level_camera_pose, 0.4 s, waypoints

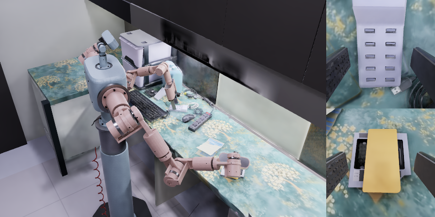R 392 1203 1209, 22 77 60, 94 -1 -34, 81. L 89 1253 1878, 25 97 -6, -20 0 -98, 73. Camera 1292, 0 56 83, 100 0 0
R598801552522577560594499466081 L522813720525597494480500402073

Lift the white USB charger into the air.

R598802552522577560594499466082 L522815719525597495480500402073
